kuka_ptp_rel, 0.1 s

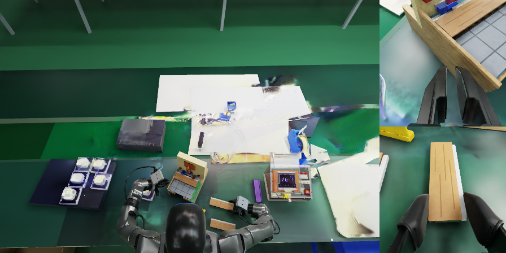R joints -35 -60 92 55 77 -60 60, 212 -204 13, 27 83 -50, 95 -30 0, 40. L joints -37 47 -26 24 -23 10 -55, 324 117 71, 34 -75 -57, -91 -42 1, 10. Camera -97 -6 1178, 57 0 -82, -1 -100 -1

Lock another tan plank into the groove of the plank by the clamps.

R: PTP_REL {A1 -2.59, A2 -6.03, A3 2.13, A4 -9.72, A5 -4.11, A6 1.93, A7 -6.77}
R: GRIP(0.0)
L: PTP_REL {A1 0.15, A2 -0.04, A3 -0.03, A4 -0.68, A5 -0.01, A6 0.40, A7 0.32}
L: GRIP(9.1)
